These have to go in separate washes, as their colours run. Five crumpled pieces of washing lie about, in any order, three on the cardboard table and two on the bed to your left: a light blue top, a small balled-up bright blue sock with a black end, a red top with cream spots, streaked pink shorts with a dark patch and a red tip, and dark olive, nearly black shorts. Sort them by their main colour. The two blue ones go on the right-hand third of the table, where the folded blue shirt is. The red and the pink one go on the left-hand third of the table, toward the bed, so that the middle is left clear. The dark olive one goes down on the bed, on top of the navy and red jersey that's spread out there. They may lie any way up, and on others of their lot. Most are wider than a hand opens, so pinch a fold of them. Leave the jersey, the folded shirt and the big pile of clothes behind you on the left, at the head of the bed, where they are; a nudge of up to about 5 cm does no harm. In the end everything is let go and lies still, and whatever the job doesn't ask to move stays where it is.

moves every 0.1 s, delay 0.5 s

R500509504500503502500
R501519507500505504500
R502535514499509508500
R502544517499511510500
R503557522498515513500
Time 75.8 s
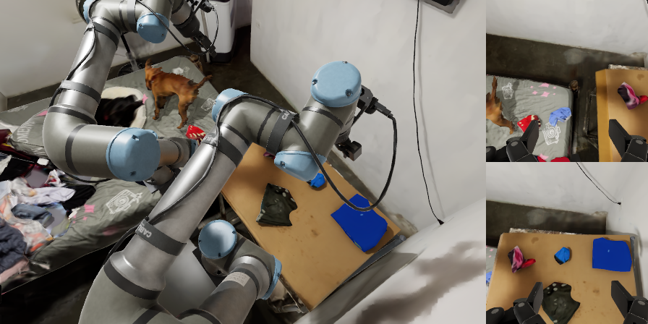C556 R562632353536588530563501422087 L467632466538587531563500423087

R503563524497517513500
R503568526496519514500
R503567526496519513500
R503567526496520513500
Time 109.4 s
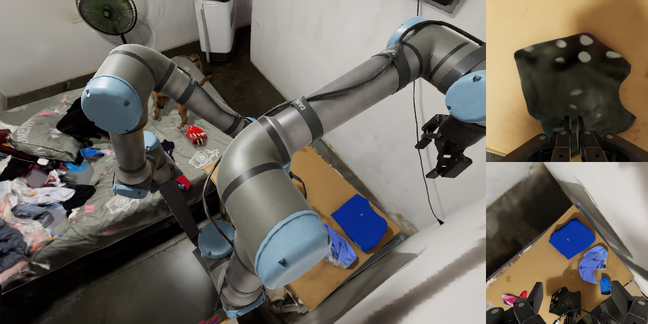C556 R616630336500600500489500401087 L524728349500600500584500445009

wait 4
L500489500
L500478500
L500458500
L501446501
L495434511
L490431521
L478445541
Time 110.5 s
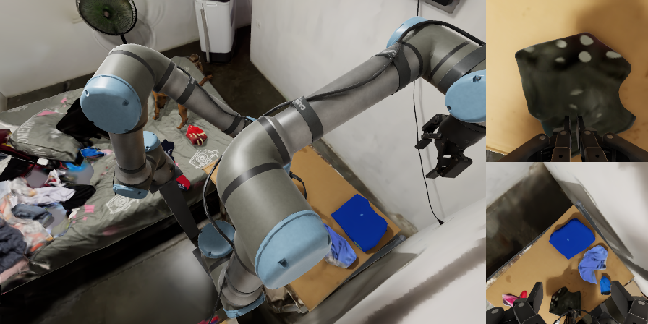C556 R616630336500600500489500401087 L524725349500600500584500445009

L471460553
L464482565
L463490566
L462497568
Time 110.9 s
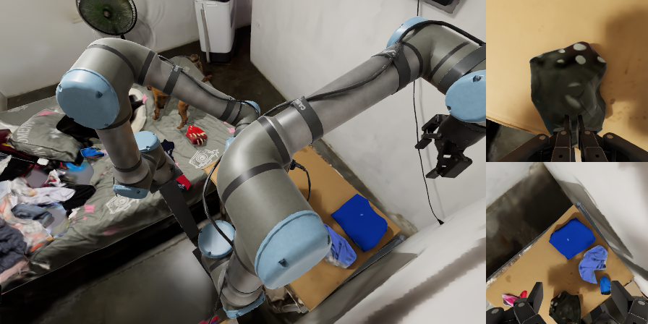C556 R616630336500600500489500401087 L522703352500600500584500445009

L462496567
L462497568
L462497568
L462497568
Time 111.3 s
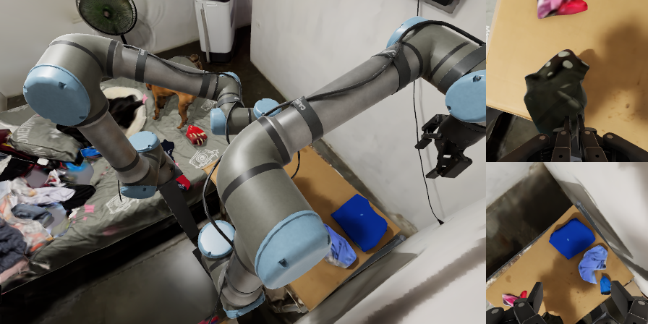C556 R616630336500600500489500401087 L510694374500600500584500445009

L462497567
L462497567
L462497568
L462497568
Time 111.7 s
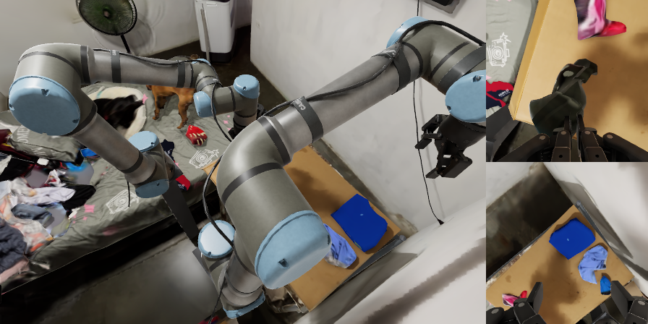C556 R616630336500600500489500401087 L497693399500600500584500445009

L462497567
L460499566
L459500566
L454506562
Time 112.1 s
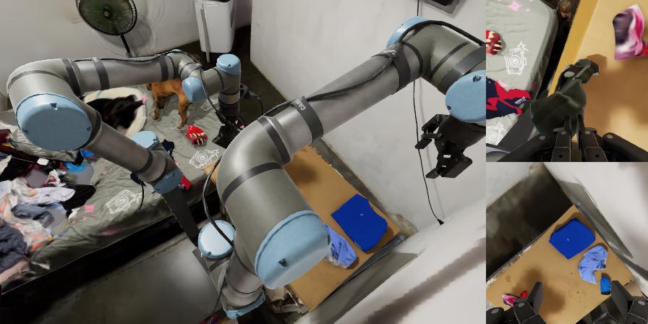C556 R616630336500600500489500401087 L483692424500600500584500445009

L450511557
L443522544
L439529536
L437538520
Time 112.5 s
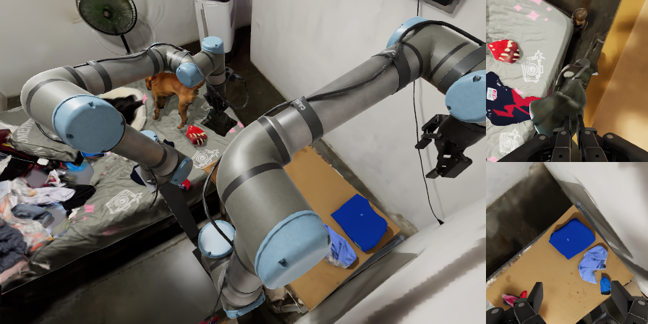C556 R616630336500600500489500401087 L468692448500600499584500445009

L437541512
L438546500
L439546496
L440548492
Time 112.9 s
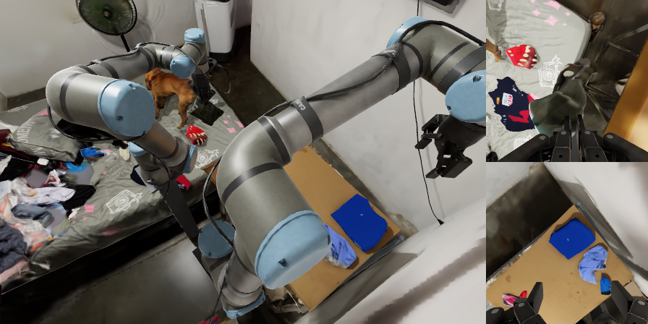C556 R616630336500600500489500401087 L448699466500600500584499445009

L440547493
L439548493
L439548493
L440548492
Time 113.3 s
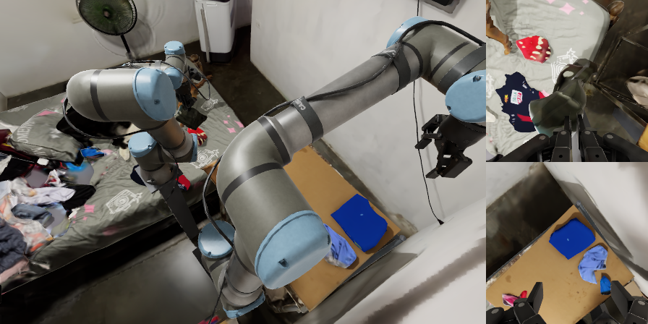C556 R616630336500600500489500401087 L426715468501600500584499445009

L440548492
L440548492
L440548492
L440548492
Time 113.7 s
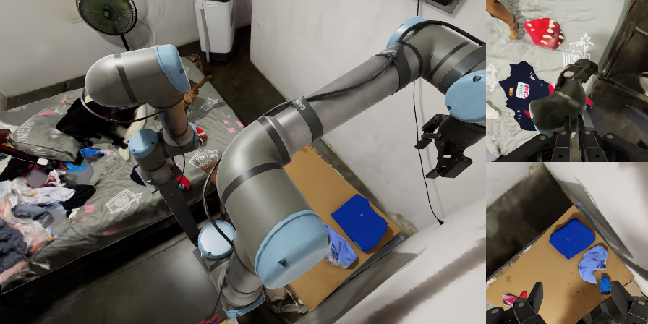C556 R616630336500600500489500401087 L403733466500600500584500445009

L440549492
L441550493
L443552493
L452555494
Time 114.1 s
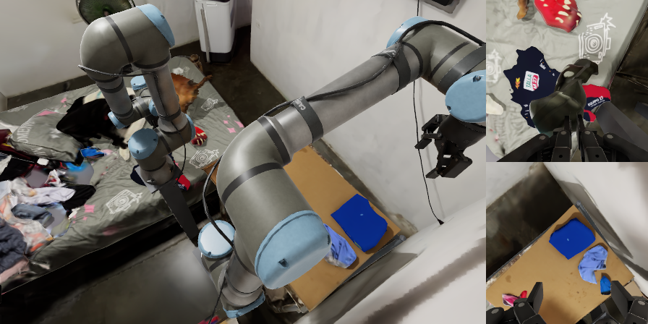C556 R616630336500600500489500401087 L381750463500600500584500445009

L460557495
L472558496
L479558497
L490558499
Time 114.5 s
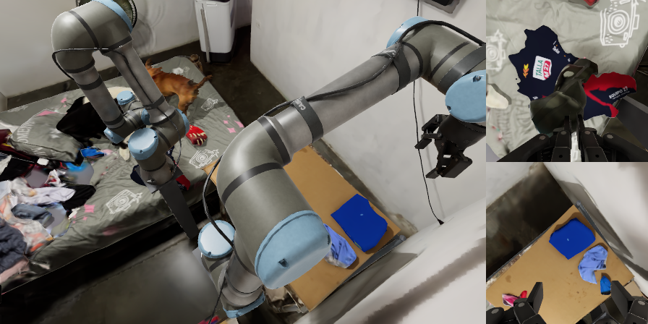C556 R616630336500600500489500401087 L359769460500600500584500445009

L495558500
L499550500
L499542500
L499530500
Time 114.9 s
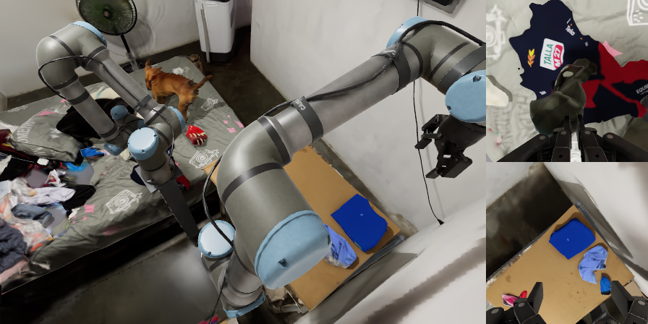C556 R616630336500600500489500401087 L348790459500600500584499445009

L499523500
L499518500
L500517501
L500510501500500501530
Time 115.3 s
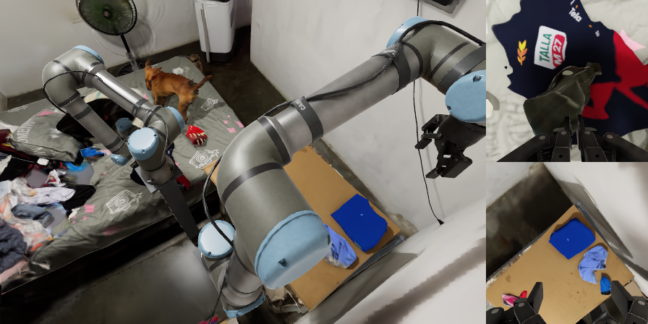C556 R616630336500600500489500401087 L346809458501600500584499445009

L499503501500500501530
L499499500500500501530
L500499500500500500518
L499499500500500500505
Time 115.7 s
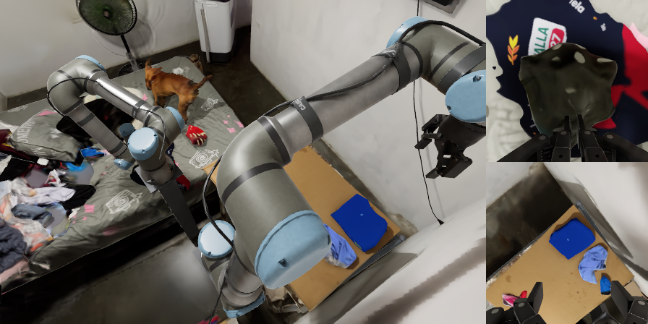C556 R616630336500600500489500401087 L346817458501600500584499445009

hold
hold
hold
L500488501
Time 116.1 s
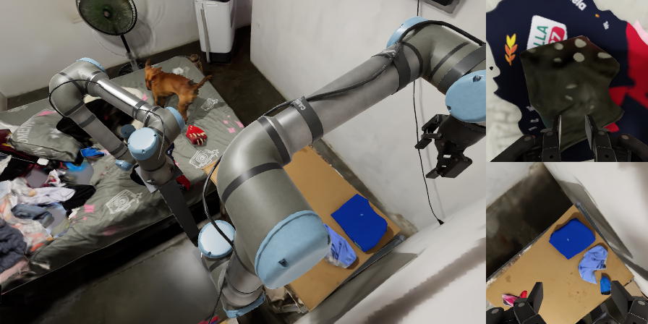C556 R616630336500600500489500401087 L346818458500600500584500445037

L501477502
L509464508500503500500
L516459515500506500500
L531466530500517500500
L540477540500525500500
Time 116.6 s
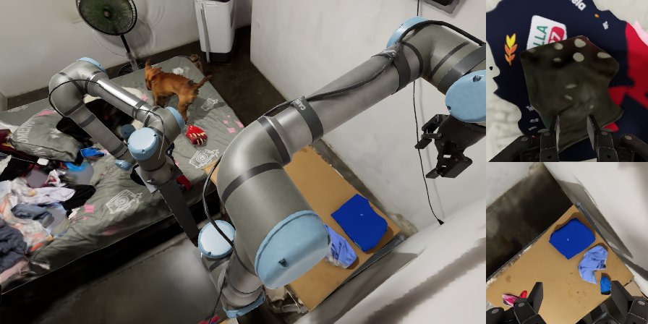C556 R616630336500600500489500401087 L346817458500600500584500445039

L550488549500531500500
L552490552500530500500
L554492554500531500495
L554492554500531500495
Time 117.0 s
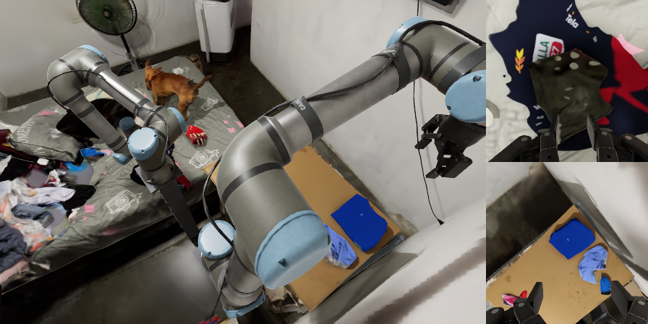C556 R616630336500600500489500401087 L351803464500600500579500439039

L554492554500531500493
L554493553500530500500
L554493553500530500500
L553493552500530500500
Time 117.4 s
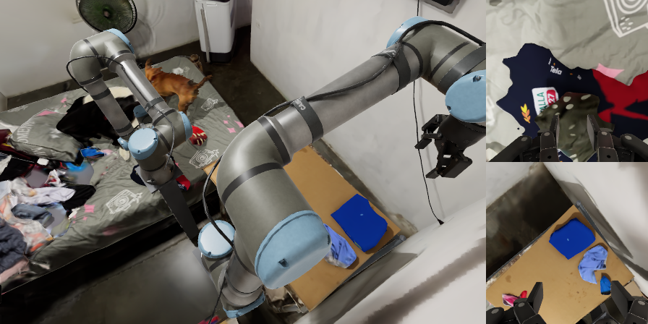C556 R616630336500600500489500401087 L370799482500600500549500413039

L547493546500527499500
L540494540500523499500
L529496528499516500500
L522497521500512500500
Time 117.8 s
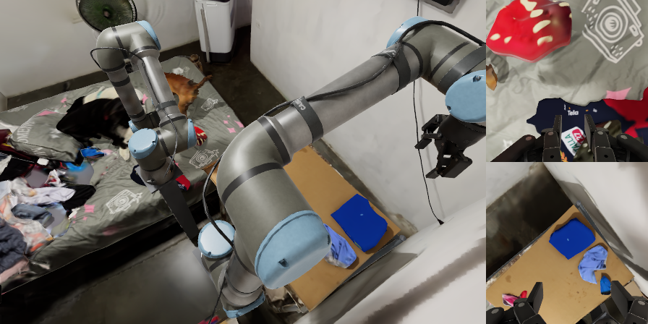C556 R616630336500600500489500401087 L390796502499600500512500401033

L510498509500506500500
L504499504
hold
hold
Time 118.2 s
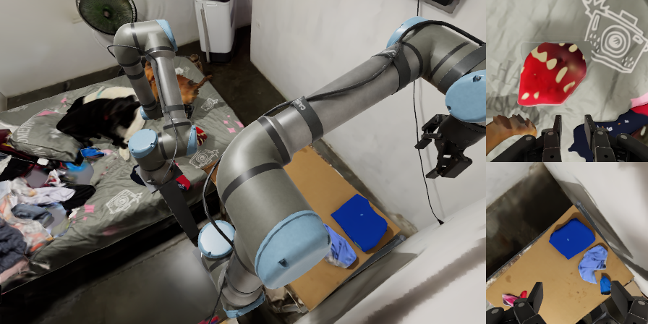C556 R616630336500600500489500401087 L405794517500600500482500402033

hold
L502504502502500503500
L503508504505500506500
L505515507508500510500
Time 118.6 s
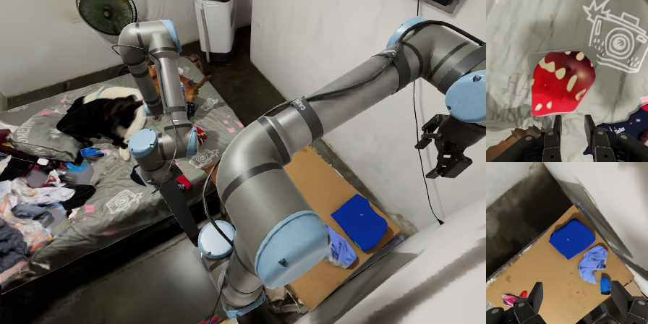C556 R616630336500600500489500401087 L408794519500600500477500403033

L506519508510499512500
L505524509509499511500
L503525508508499509500
L500526506504500504500
L500525505
L498521503
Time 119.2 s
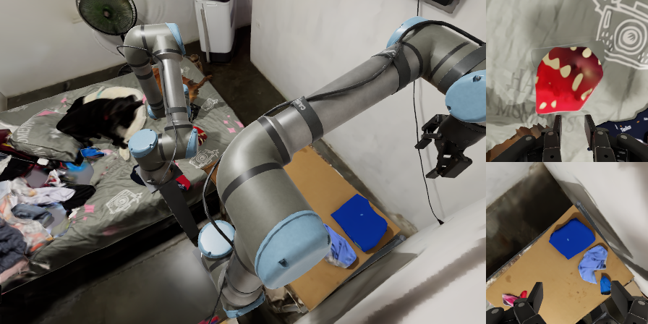C556 R616630336500600500489500401087 L409798522490599509476506403033

L498516502
L498513500
L498512501
L499508500
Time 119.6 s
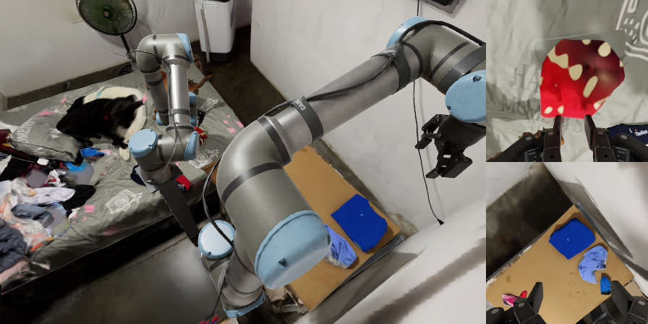C556 R616630336500600500489500401087 L410807525482597516476512404033

L499504500
L500502499500500500467
L500501499500500500467
L500501499500500500468
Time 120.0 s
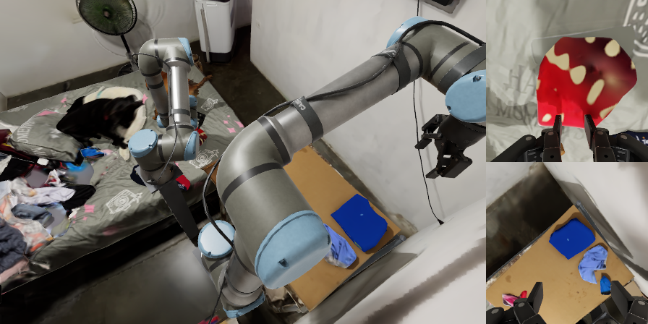C556 R616630336500600500489500401087 L409812526482597516476512404033

L500500499500500500486
L500500499500500500491
L500500499500500500491
L500500500500500500491
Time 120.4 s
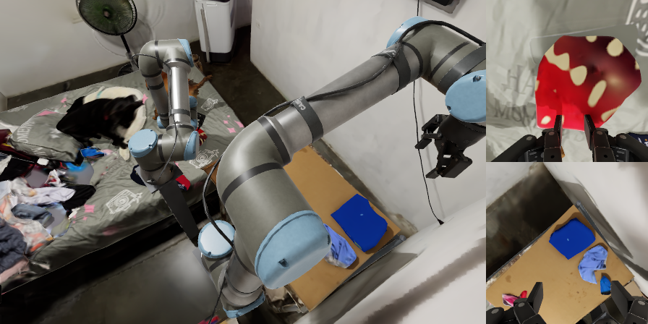C556 R616630336500600500489500401087 L409813526482597516476512404014

hold
hold
hold
hold
